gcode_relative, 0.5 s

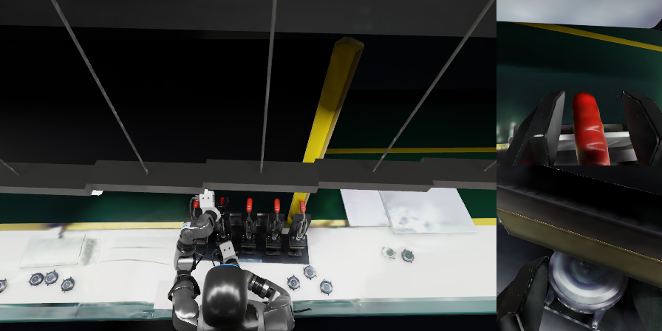R 304 49 35, 83 30 -46, 35 -94 2, 50. L 402 49 286, 86 -30 -42, -15 -92 35, 42. Camera -84 -42 1213, 57 -1 -82, -1 -100 1

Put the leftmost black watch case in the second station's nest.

T1 G91 G1 X0.0 Y0.4 Z0.0 A-0.3 B0.1 C0.0 S73.6
T2 G91 G1 X2.9 Y-1.5 Z-12.5 A-6.2 B5.9 C1.6 S36.6
